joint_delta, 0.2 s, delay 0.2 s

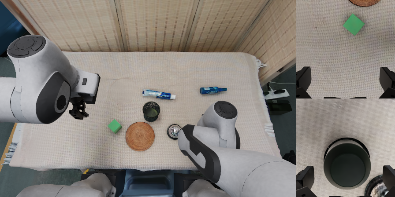R joints -12 -20 23 -175 16 149 109, 257 -224 86, -12 -1 -99, -36 93 3, 85. L joints 0 -41 1 -154 0 114 46, 330 251 306, 0 0 -100, -100 2 0, 85. Camera 133 3 876, 37 3 -93, 6 -100 -1

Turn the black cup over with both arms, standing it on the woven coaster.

R470589520508476573513500
